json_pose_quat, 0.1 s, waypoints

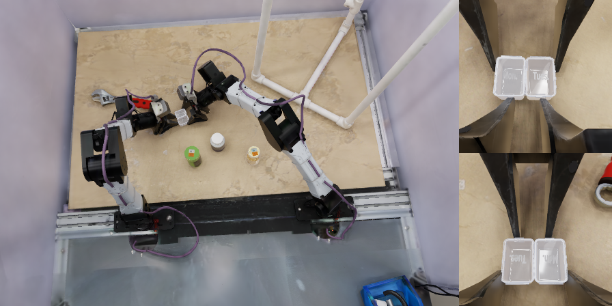R 366 152 23, -30 85 -43, 94 33 -1, 55. L 350 194 26, 29 -87 -39, -94 -33 3, 24. Camera -123 19 1215, 27 -1 -96, -6 -100 -1
{"right": {"position": [0.366, 0.152, 0.023], "rotation": [0.437, -0.493, -0.689, -0.304], "gripper": 0.055}, "left": {"position": [0.350, 0.194, 0.026], "rotation": [0.330, 0.683, -0.477, 0.444], "gripper": 0.024}}

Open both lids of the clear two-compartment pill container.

{"right": {"rotation": [0.436, -0.498, -0.685, -0.305], "gripper": 0.048}, "left": {"position": [0.353, 0.191, 0.037], "rotation": [0.331, 0.682, -0.475, 0.447]}}
